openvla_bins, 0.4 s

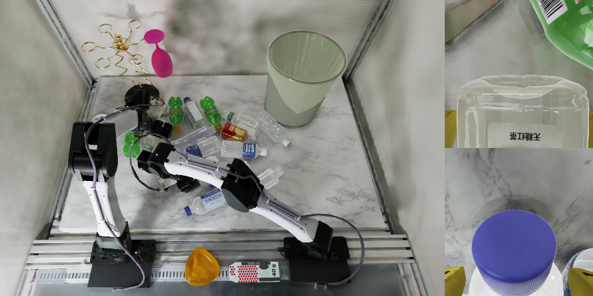R -112 94 1015, 30 16 94, -44 -85 29, 71. L -254 -74 1113, 15 11 98, 94 30 -18, 78. Camera 951, -1 -50 -87

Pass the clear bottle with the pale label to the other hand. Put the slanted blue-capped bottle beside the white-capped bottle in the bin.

128 128 128 128 127 128 195 128 128 129 128 127 127 215
